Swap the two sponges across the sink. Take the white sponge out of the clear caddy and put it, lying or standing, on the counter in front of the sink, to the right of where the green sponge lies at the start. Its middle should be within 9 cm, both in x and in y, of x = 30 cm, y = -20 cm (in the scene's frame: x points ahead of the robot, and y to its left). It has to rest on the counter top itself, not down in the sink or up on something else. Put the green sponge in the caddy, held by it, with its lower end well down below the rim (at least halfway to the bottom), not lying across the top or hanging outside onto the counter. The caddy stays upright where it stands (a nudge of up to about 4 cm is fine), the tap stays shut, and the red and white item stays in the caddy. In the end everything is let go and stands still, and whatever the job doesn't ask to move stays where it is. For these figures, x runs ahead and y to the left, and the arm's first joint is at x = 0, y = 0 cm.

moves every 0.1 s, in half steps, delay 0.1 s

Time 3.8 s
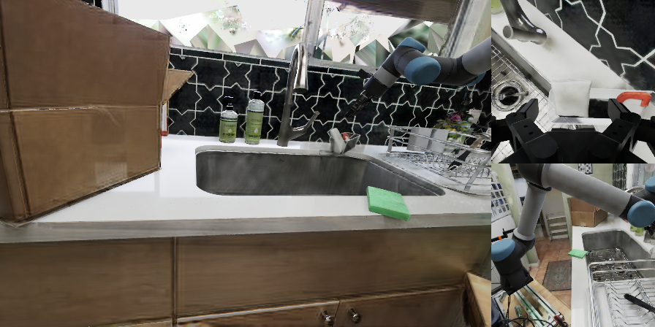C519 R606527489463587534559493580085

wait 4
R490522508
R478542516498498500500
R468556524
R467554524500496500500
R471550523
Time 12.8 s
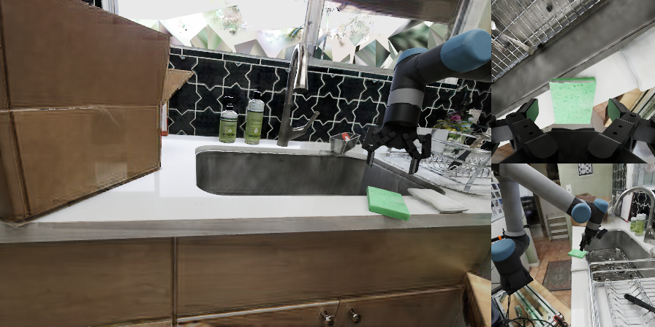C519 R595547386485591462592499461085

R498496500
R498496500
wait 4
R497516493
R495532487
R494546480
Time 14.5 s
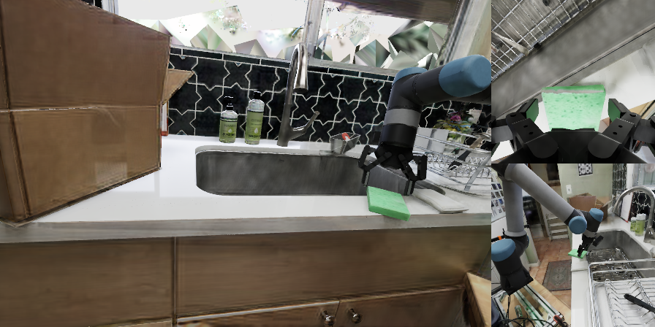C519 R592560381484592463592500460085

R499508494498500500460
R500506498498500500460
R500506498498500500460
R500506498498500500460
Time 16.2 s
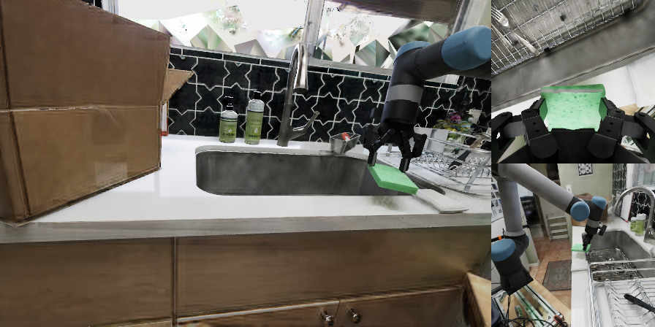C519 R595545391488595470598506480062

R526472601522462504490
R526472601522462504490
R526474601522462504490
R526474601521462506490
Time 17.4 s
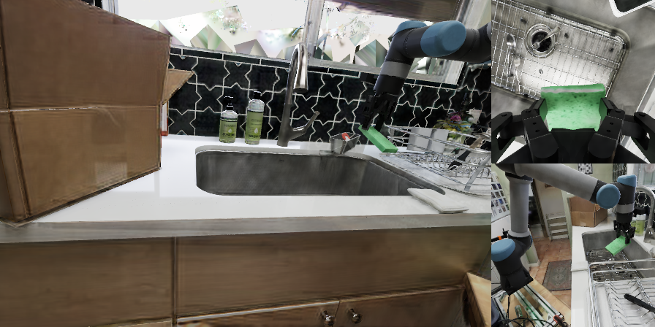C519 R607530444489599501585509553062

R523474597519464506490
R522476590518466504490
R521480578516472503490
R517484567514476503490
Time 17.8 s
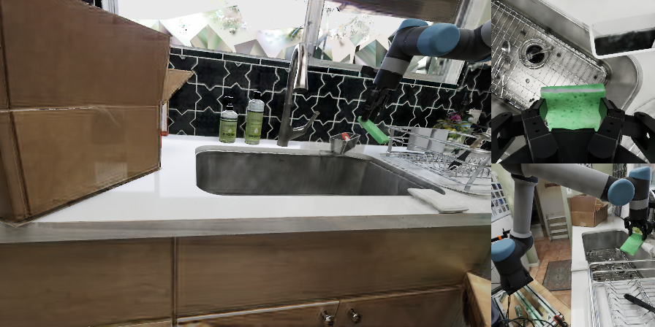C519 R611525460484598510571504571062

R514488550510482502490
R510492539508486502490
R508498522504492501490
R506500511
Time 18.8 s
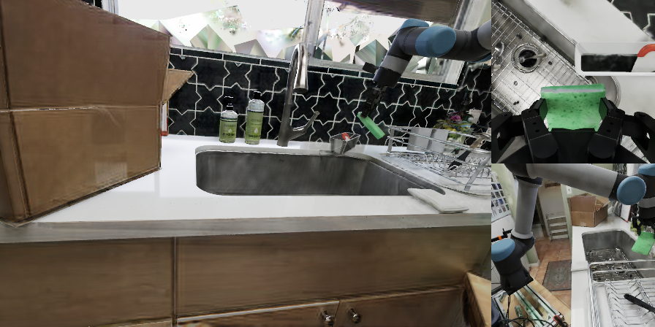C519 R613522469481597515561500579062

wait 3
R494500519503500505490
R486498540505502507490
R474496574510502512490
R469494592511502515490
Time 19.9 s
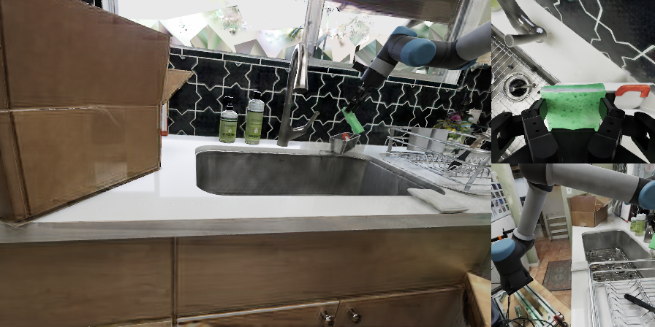C519 R606521492468592525562500579062

R479524573510500512490
R487542554508500510490
R499558526505500505490
R504560511
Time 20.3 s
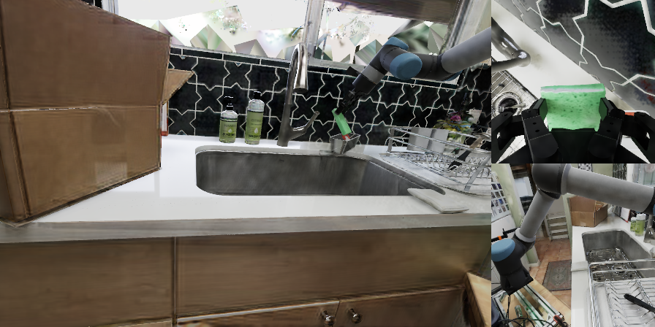C519 R602526504462587530562500579062

R507556495
R507552493
R506542493
R506540493
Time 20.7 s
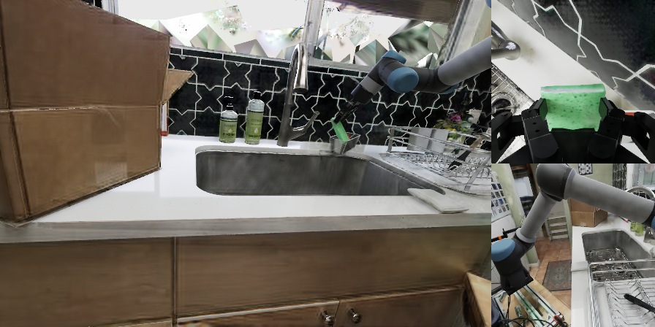C519 R603535505461587531562499579062

R504530493
R503526495
R501514496
R501510496
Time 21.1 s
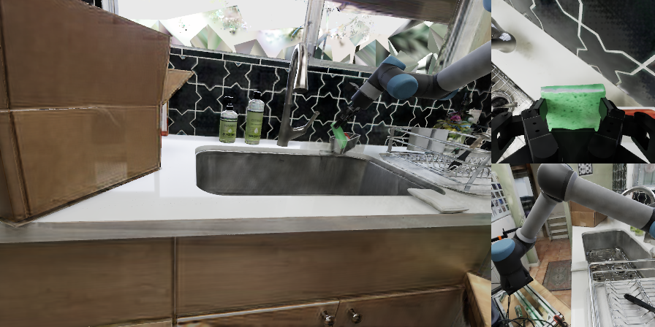C519 R604540504461587531562499579062

R499506496
R498504498
R498504498
R498504498
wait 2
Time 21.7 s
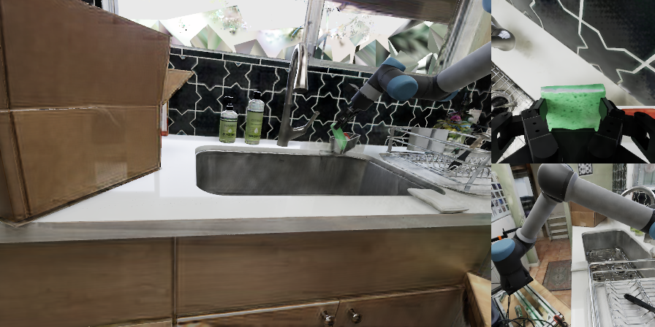C519 R604540504461587531562500579062

hold
R498504500500500502523
R498506502500500502523
R503492496500500500523
R512478492500502500517
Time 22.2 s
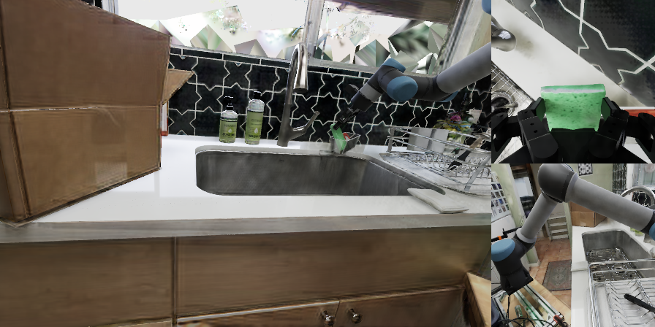C519 R604541504460587531562500579075

R522452484
R529436479
R531426478
R529430479
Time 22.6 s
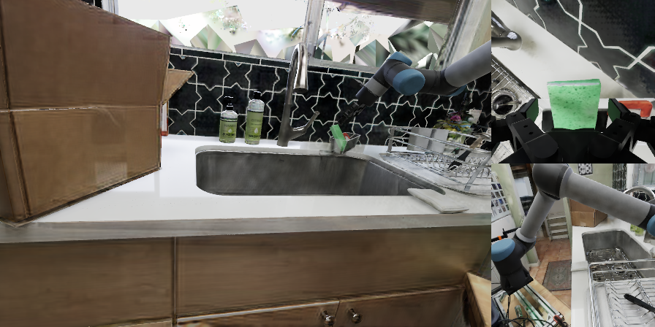C519 R607534501461587531562501578085

R522442484
R517452487
R509470494
R507480497
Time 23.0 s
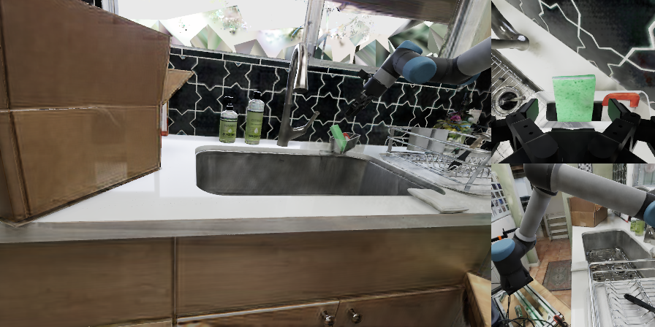C519 R611526498461587531562501578085

R502488498
R502488498
R500492500
R500496500
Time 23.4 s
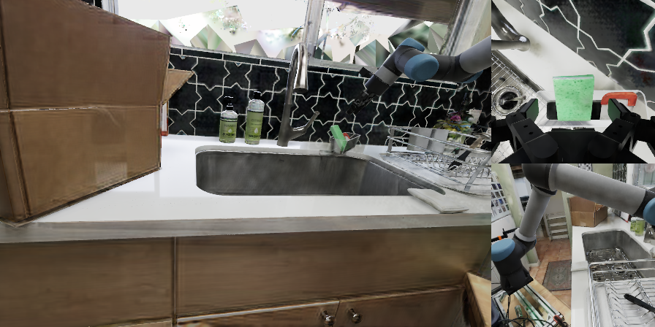C519 R611525498461587531562500578085

hold
hold
hold
hold
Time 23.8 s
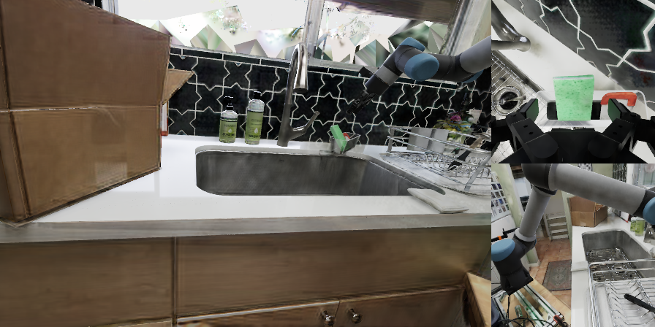C519 R611524498461587531562500578085

hold
hold
hold
hold
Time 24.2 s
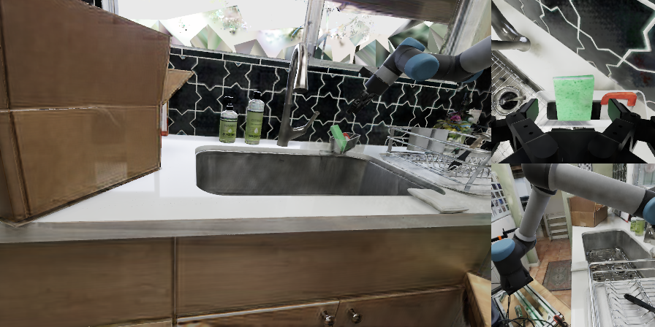C519 R611524498461587531562500578085

hold
hold
hold
hold
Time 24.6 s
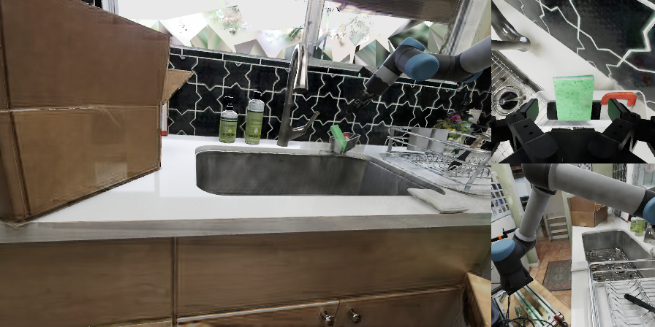C519 R611524498461587531562500578085

done
